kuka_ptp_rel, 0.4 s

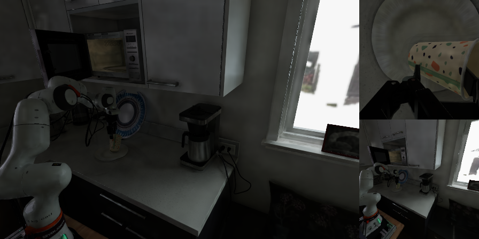R joints 41 32 -21 -87 12 110 77, 606 265 117, -12 -4 -99, 86 49 -13, 57. Camera -235 -739 710, 82 45 -36, 47 -88 -2

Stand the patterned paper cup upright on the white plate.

PTP_REL {A1 0.80, A2 -2.95, A3 -0.22, A4 -4.54, A5 -0.59, A6 3.55, A7 -0.02}
GRIP(56.4)
